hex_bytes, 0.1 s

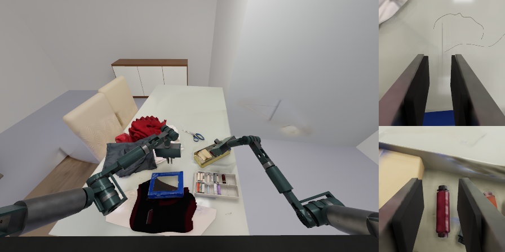R 174 703 577, -40 79 47, 75 -1 66, 24. L -124 734 490, 0 100 -1, 100 0 -2, 15. Base. Camera 780, 0 66 76, 100 0 0

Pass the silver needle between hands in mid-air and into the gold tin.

800800800800800800B4B7C68468437DE7E2802D17800800800
